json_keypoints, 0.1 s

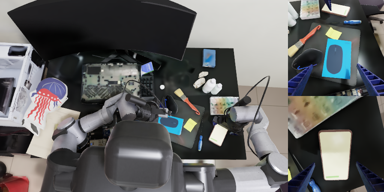R 273 -471 41, 1 0 -100, -44 -90 0, 96. L 287 -136 118, 0 -71 -70, -100 6 -6, 103. Camera 37 -34 1210, 32 1 -95, 6 -100 1
{"right": {"points": [271.8, -470.4, 160.6, 298.1, -418.6, 40.6, 247.2, -522.8, 40.6]}, "left": {"points": [287.9, -50.2, 201.9, 226.1, -131.7, 114.1, 348.6, -139.3, 121.0]}}

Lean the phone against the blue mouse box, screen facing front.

{"right": {"points": [270.6, -471.0, 153.7, 296.4, -419.8, 33.6, 246.6, -523.3, 33.7]}, "left": {"points": [288.2, -50.2, 202.5, 226.4, -131.8, 114.7, 349.0, -139.2, 121.6]}}
